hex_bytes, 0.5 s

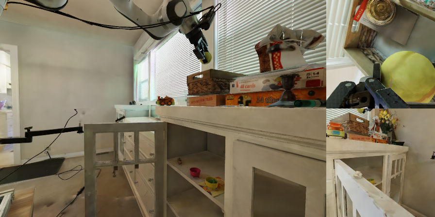R 234 -249 714, 59 65 47, -38 74 -55, 62. Camera 394, 0 3 100, 100 0 0

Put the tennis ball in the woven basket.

685714AC78C07784A6C0C
